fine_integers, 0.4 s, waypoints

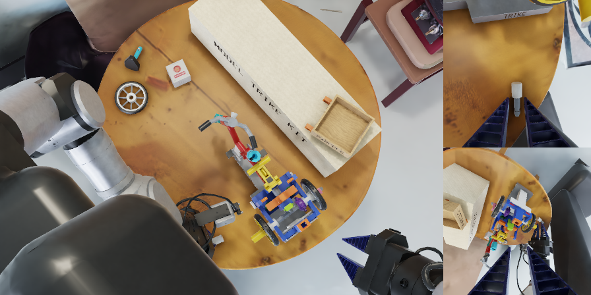R 319 -194 275, -7 48 -87, -88 -45 -18, 27. L 149 -18 34, 28 -33 -90, -32 -92 24, 24. Camera 166 -33 1312, 11 12 -99, 74 -67 0
31861,-19439,27549,-23457,13613,4388,2660,14923,-1821,3408,27737,-4094,4755,2427

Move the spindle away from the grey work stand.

31948,-19428,27601,-23459,13607,4363,2714,15293,-2418,2078,27721,-4167,4886,2370
